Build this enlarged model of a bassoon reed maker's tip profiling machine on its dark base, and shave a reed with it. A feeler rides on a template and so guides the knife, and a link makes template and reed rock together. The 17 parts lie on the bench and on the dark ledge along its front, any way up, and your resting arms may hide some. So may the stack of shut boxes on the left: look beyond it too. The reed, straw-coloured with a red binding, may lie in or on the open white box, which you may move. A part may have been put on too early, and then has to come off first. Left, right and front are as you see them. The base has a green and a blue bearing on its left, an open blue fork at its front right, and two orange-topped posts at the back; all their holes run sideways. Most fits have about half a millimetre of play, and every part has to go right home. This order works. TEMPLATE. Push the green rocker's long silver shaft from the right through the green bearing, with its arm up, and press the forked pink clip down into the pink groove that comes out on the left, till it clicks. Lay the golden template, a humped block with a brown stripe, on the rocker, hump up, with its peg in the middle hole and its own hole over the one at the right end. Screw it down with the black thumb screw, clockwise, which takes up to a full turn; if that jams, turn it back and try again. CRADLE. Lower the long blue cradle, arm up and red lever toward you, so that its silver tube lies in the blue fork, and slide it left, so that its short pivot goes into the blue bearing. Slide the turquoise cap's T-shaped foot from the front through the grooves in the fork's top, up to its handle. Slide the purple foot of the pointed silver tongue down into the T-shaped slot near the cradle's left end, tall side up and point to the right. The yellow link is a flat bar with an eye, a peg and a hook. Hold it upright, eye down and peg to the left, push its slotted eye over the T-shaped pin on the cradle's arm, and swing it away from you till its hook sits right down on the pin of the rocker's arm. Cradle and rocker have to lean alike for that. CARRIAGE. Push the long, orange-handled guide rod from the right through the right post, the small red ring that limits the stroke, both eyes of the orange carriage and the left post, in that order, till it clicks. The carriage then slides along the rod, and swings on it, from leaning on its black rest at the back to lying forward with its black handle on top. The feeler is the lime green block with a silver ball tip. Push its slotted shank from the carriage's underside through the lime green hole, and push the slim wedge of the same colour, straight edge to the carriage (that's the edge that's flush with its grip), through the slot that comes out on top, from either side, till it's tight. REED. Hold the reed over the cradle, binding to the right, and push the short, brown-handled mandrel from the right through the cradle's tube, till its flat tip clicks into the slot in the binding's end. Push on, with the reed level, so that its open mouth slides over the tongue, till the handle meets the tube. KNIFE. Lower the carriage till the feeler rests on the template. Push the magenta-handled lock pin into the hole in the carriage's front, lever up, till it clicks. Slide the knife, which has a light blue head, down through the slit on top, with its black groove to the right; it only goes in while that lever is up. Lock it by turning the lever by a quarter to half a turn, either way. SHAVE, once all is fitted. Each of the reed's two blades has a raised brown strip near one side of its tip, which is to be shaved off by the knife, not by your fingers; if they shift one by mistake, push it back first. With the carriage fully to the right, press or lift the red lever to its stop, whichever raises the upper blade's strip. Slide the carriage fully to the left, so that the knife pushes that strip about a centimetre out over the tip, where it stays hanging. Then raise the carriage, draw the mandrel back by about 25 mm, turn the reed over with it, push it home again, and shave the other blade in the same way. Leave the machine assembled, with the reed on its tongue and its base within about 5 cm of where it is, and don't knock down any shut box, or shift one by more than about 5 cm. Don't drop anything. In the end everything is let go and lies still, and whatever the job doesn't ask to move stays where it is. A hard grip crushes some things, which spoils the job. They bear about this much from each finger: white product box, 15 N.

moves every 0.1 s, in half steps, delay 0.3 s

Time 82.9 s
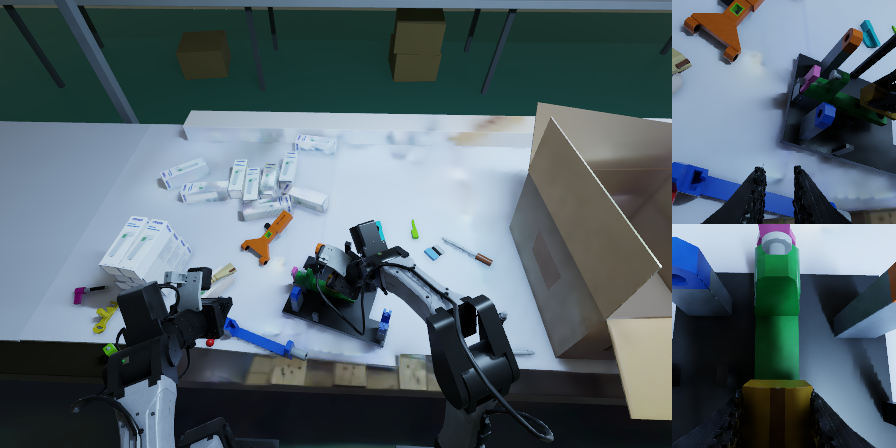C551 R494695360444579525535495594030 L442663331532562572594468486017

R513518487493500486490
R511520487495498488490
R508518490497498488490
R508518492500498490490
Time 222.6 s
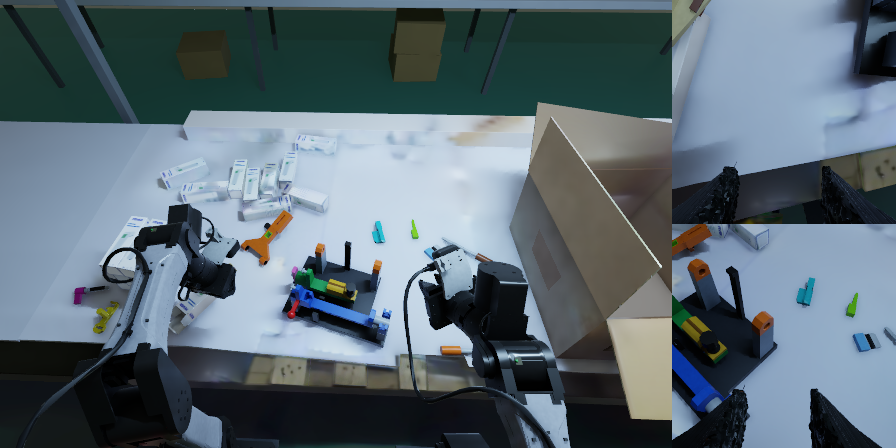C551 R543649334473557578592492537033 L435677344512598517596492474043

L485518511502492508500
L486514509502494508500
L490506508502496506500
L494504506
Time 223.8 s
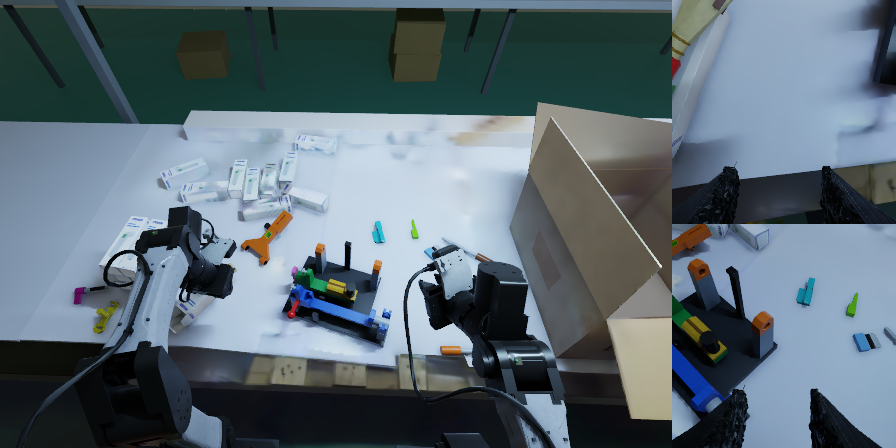C551 R543649334473557578592492537033 L431679345508598518598495482043

L451520478492446496500
L451522476492446494500
L451520474492446496500
L453522472492446496500
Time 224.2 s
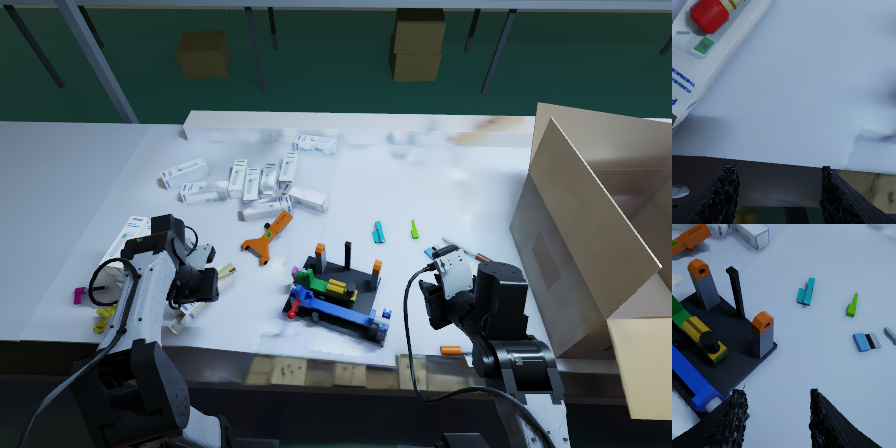C551 R543649334473557578592492537033 L423683342505599515600494508043

L454524470490446496500
L454524468492446496500
L454524468492446496500
L458526466490446496500
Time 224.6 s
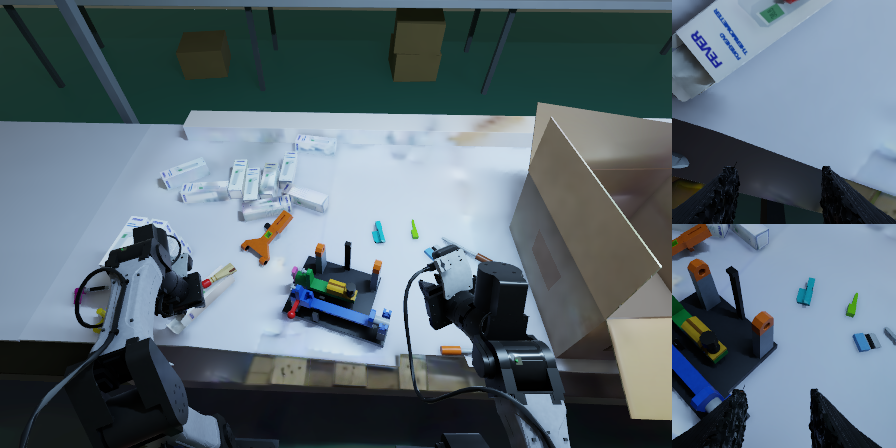C551 R543649334473557578592492537033 L415686338503599512593493535043

L458524466490446496500
L460526464490446496500
L460528460490446496500
L464530458490444496500
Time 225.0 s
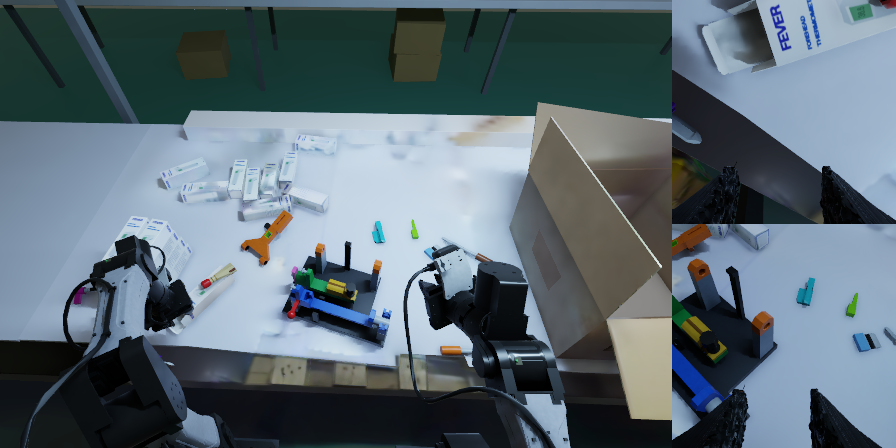C551 R543649334473557578592492537033 L407689333501600509580493560043

L464530458490444496500
L466530456490446496500
L468530456490446498500
L478524469490462498500
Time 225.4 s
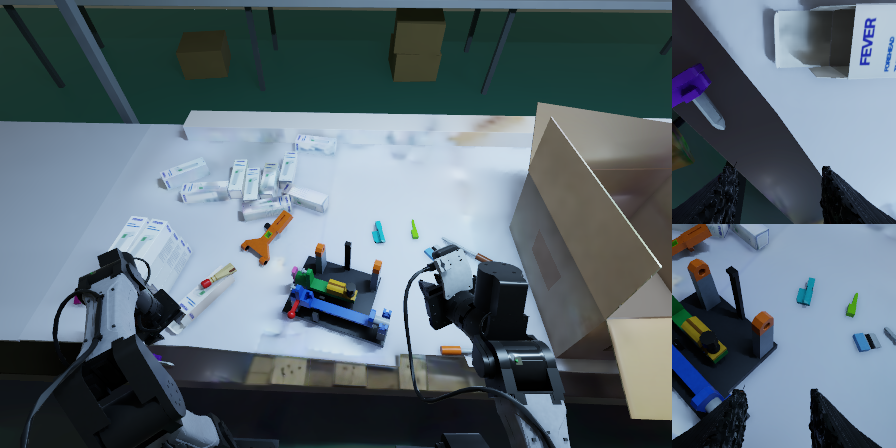C551 R543649334473557578592492537033 L401692327501600506559495580043

L483522471490466498500
L485522473492468498500
L482526469490468496500
L489522475492476496500
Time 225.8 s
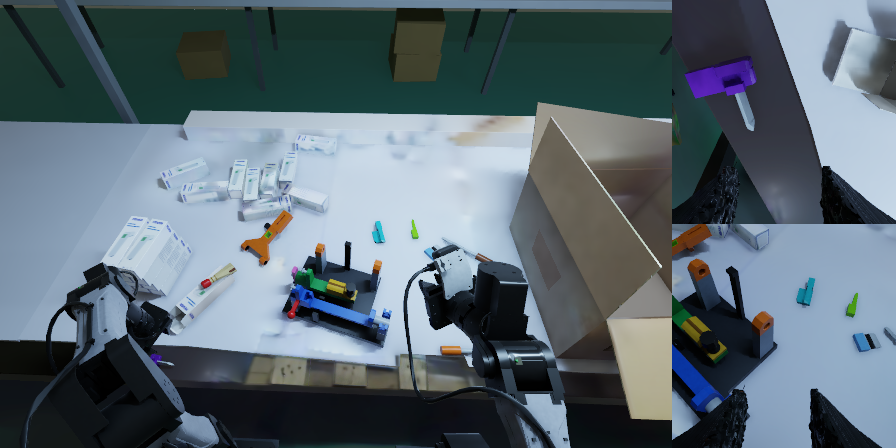C551 R543649334473557578592492537033 L396696321499600504538497592043

L493522484492484496500
L499526486492490496500
L499530486492492496500
L499532486492494496500
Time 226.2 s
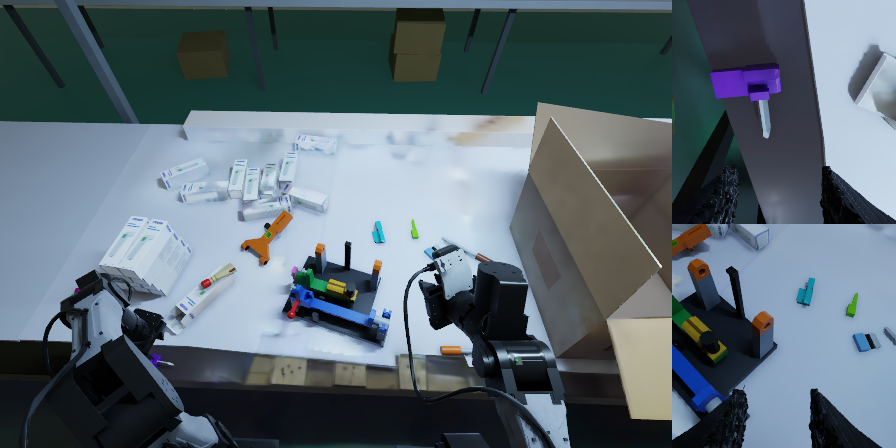C551 R543649334473557578592492537033 L393697318499600503524497597043

L497532488492494496500
L497532488492494496500
L497528488492496496500
L499522488492498496500
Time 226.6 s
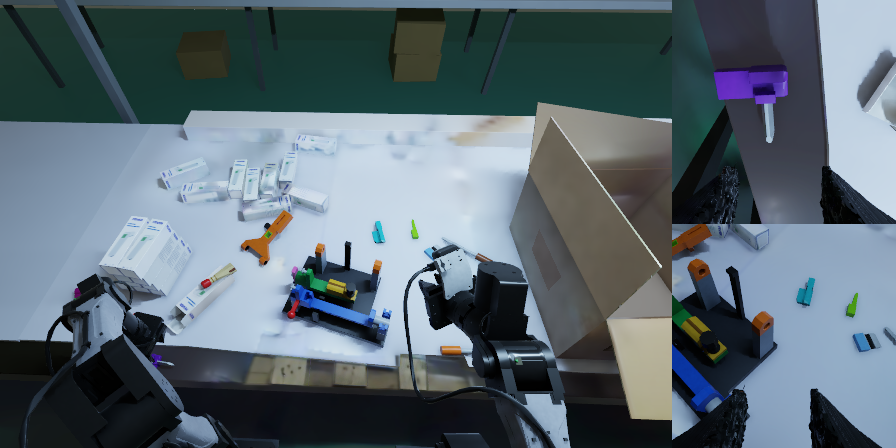C551 R543649334473557578592492537033 L393700318499600503521498598043

L500516490492498496500
L502516490492498496500
L502516490492500496500
L502516490492500494500
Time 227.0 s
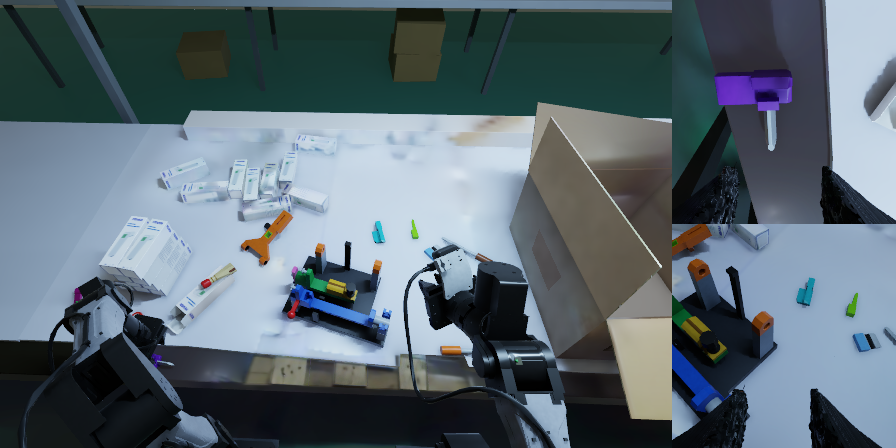C551 R543649334473557578592492537033 L392701317499600503519498598043

L504514490492500496500
L504506492
L504502496
L504500498
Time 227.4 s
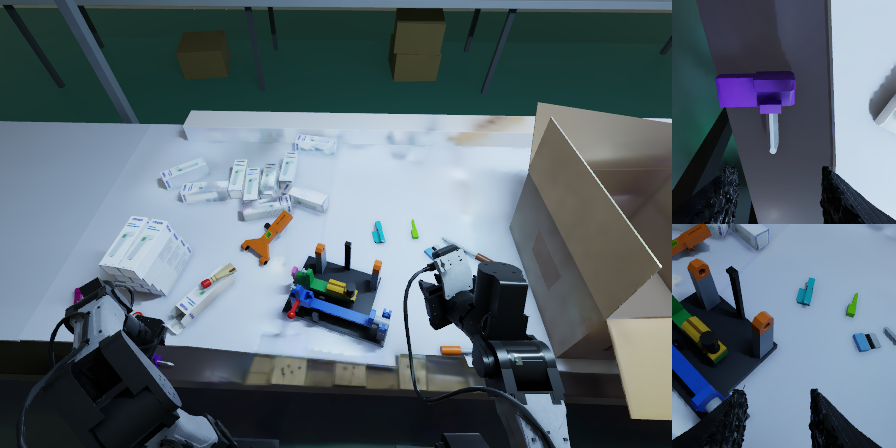C551 R543649334473557578592492537033 L392703317499600501518499598043

L504500498
L504500498
L504500498
L504500498
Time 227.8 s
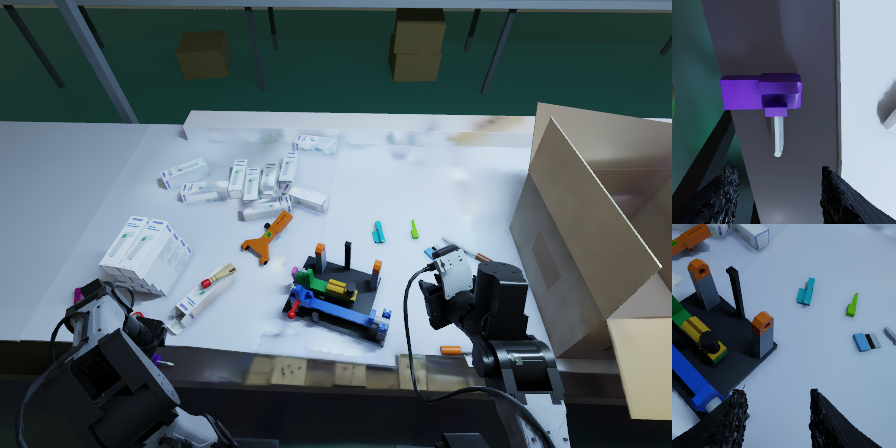C551 R543649334473557578592492537033 L392704316499600499518501598043

L504500498
L504500498
hold
hold
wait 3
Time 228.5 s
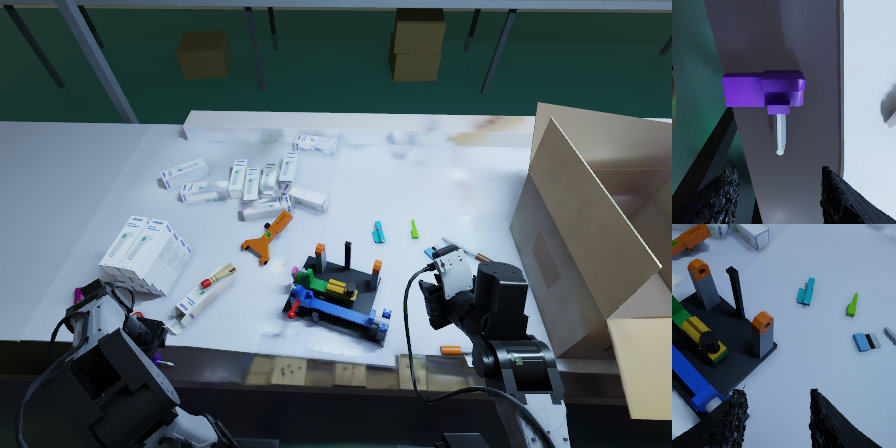C551 R543649334473557578592492537033 L392704316500600499518501598043

L500516500502498500495
L500532500502498500495
L500546500
L494546508504496504500
L487536515508496506500
L483528517508498508500
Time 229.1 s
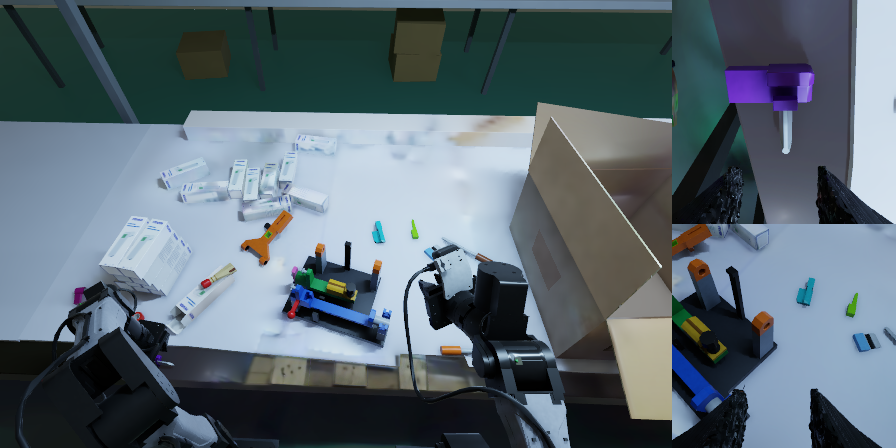C551 R543649334473557578592492537033 L394706314502600497518503598039

L483524517508498508500
L485522515508498506500
L487522515508498506500
L487516513506498506500
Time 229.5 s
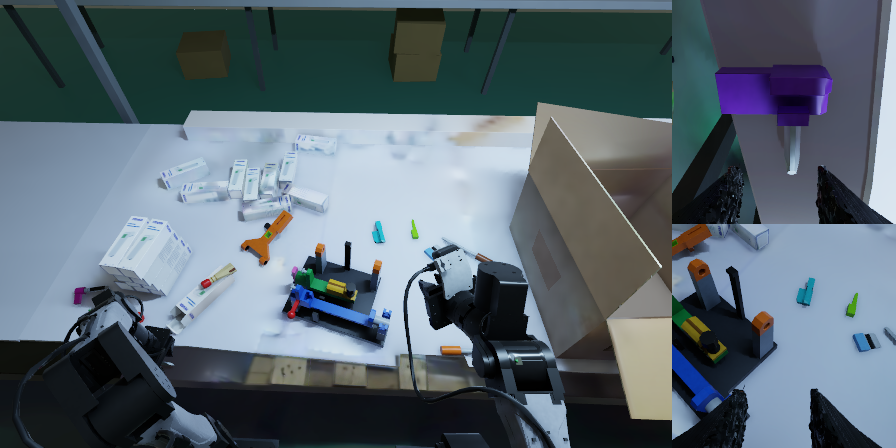C551 R543649334473557578592492537033 L394712314503600496517503598039

L487516513506498506500
L487516513506498506500
L489516511506498506500
L490512508506500504500
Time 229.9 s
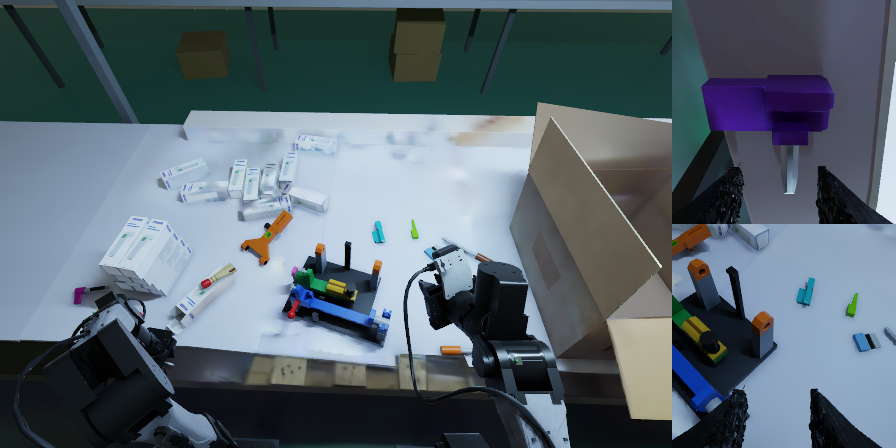C551 R543649334473557578592492537033 L394715314502600497517503598039

L489506511506500504500
L489504511506500504500
L489502511506500504500
L488502509506500504500
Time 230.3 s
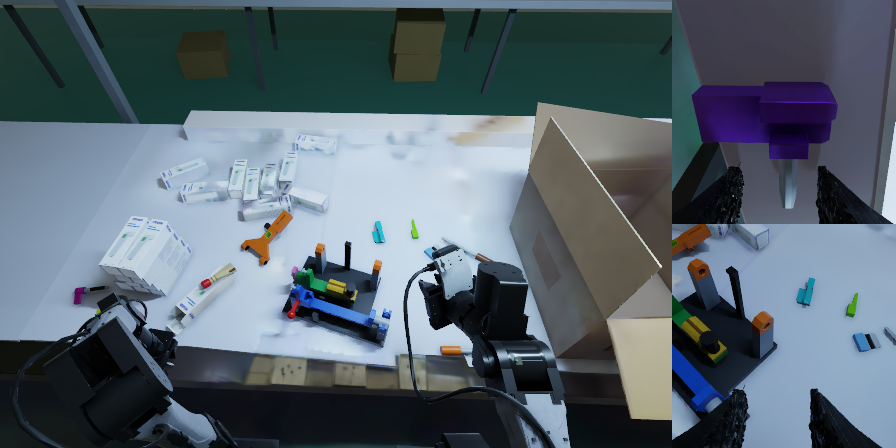C551 R543649334473557578592492537033 L394717314502600497517503599039

L490502506504500504500
L494502504
hold
hold
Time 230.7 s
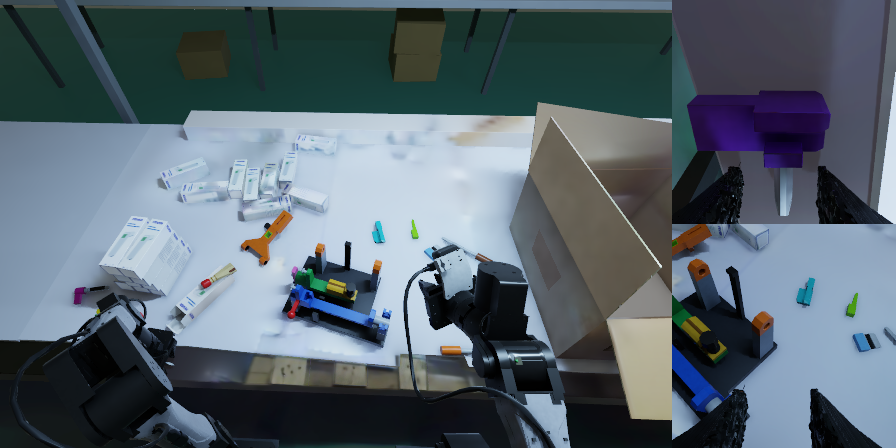C551 R543649334473557578592492537033 L393717315501600498517501599039

hold
L502500500500500500471
L502500500500500500471
L502500500500500500485
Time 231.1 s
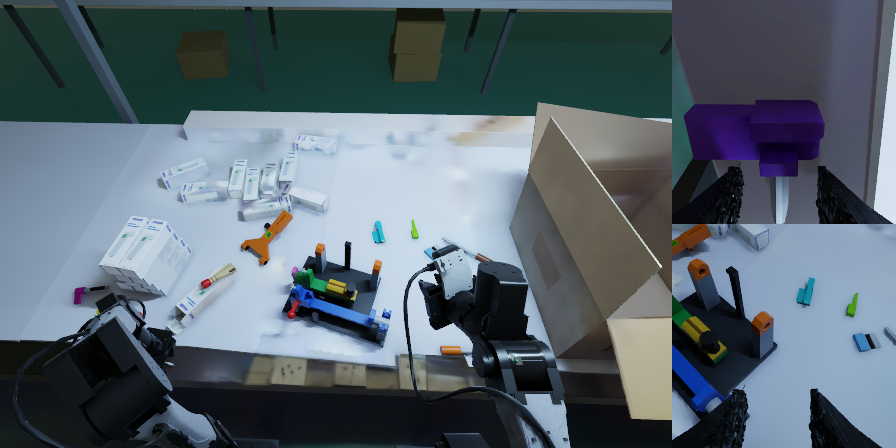C551 R543649334473557578592492537033 L392717316500600499516501599039

hold
hold
hold
L500498500500500500490
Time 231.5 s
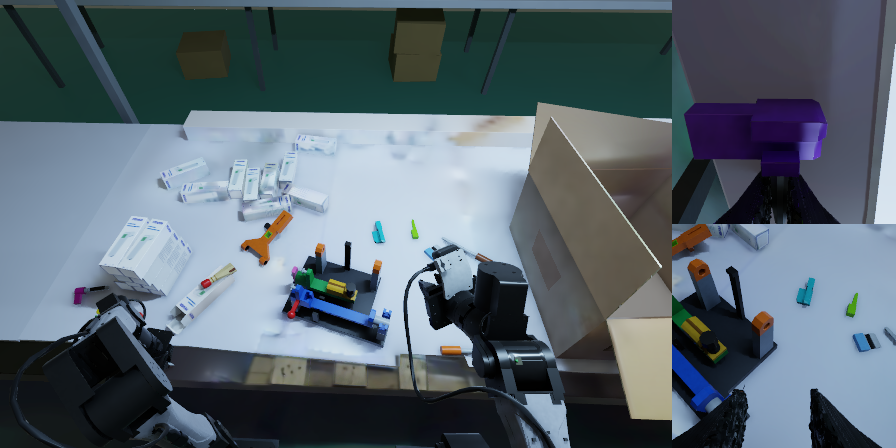C551 R543649334473557578592492537033 L392717315500600499516501599010

L500498500500500500490
L500498500500500500493
L500498500500500500493
L500498500500500500493
hold
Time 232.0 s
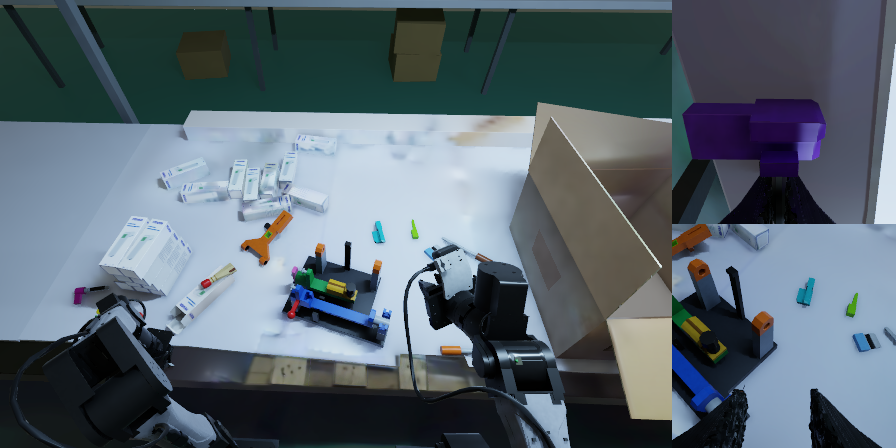C551 R543649334473557578592492537033 L392717315500600499516501599008

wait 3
R508476490 L500482500
R515452479 L500466500
R522418457 L502434504
R523400437498496500500 L501402512504500502493
R505436448494488492500 L510392536512500503493
R488482467489482485500 L528402549516498501493
R477520485487480479500 L547418556516498495493
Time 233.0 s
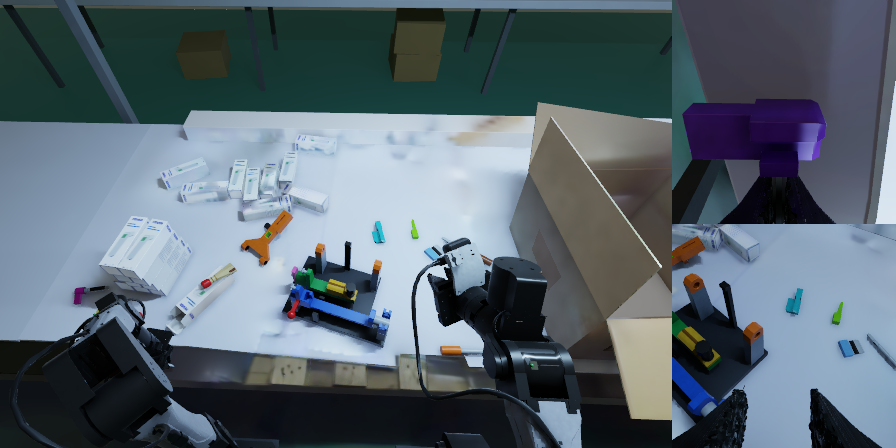C551 R547638332477554581593489534033 L393714315501600498516502599008

R482530495487484483500 L542442540514496493493
R485532511493488480500 L542440542516494493493
R483538525499490476500 L546434548520494493493
R476550539501488472500 L553424561524496495493
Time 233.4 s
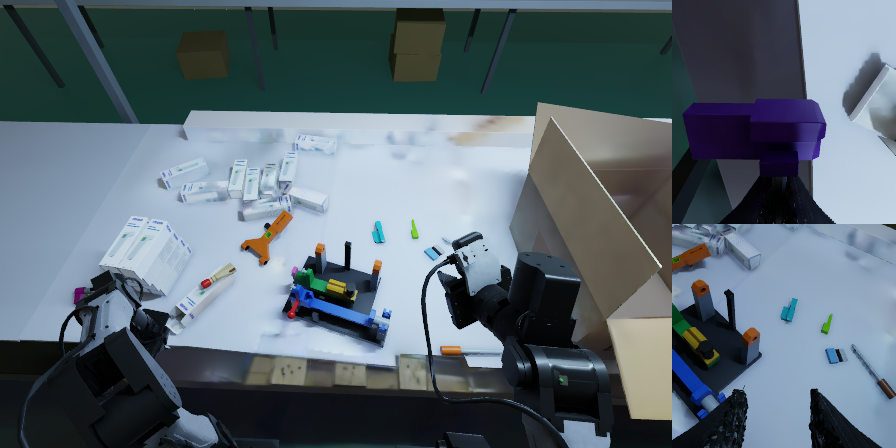C551 R547630328475554580590482540033 L395702322498600504518496598008

R486546537503492476500 L543432552522496495493
R488546537503496474500 L546432546522496493493
R482548535505496472500 L554432543522496491493
R472554533504492468500 L565424551526496491493
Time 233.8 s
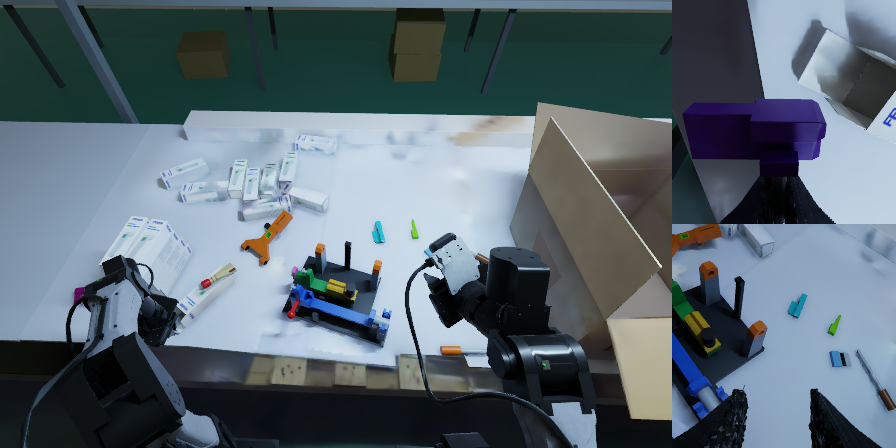C551 R542635331474558577584473548033 L401696329500600510518490598008

R483544527503496474500 L554432543524496491493
R487544523503498474500 L554430541521496489493
R483544517503498472500 L560430539521496487493
R475554511500494468500 L572424543521498485493
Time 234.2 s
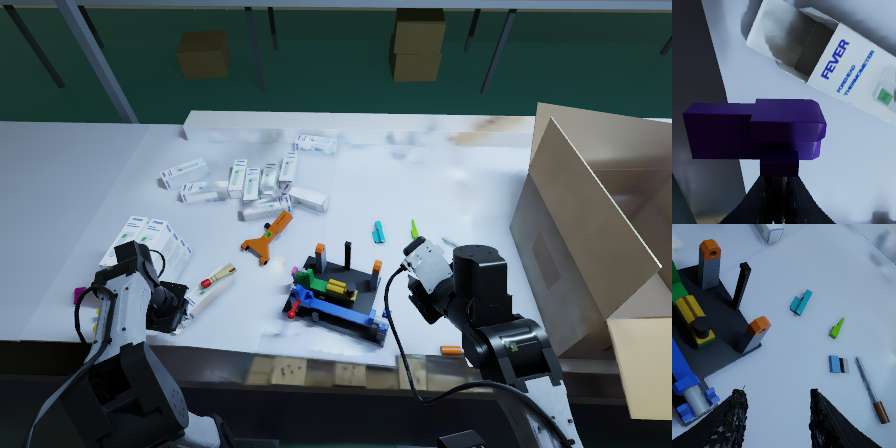C551 R537643336477561576576463553033 L408689335502598517518483597008

R485546511499498474500 L562434533519498487493
R490544508501498474500 L563434529519498485493
R486544505501498472500 L569434527517498483493
R478550499500494468500 L584428532519500479493
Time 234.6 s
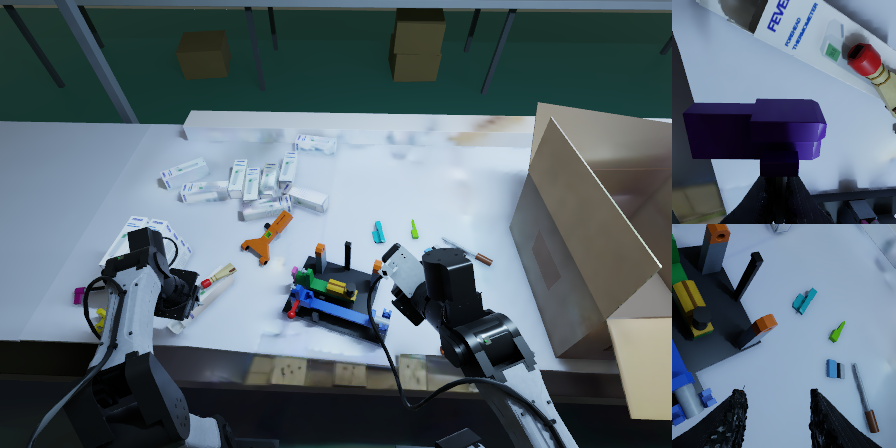C551 R531649337481564575568453557033 L417683341507597524517476595008

R486544501499496472500 L567434527517500483493
R492542498501498472500 L569438523515498481493
R492540496503498470500 L577440518513500479493
R484546491502494466500 L591436522513502475493
